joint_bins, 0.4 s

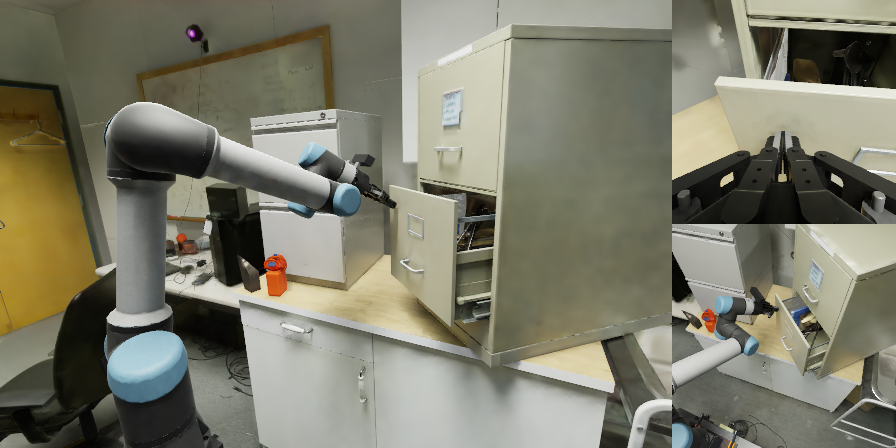R joints -199 -80 103 -168 -105 10, 675 -158 384, 66 -51 -55, -60 -80 1, 1. Camera -228 -553 563, 81 53 -23, 54 -84 -6

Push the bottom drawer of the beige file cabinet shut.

126 133 123 127 129 127 1
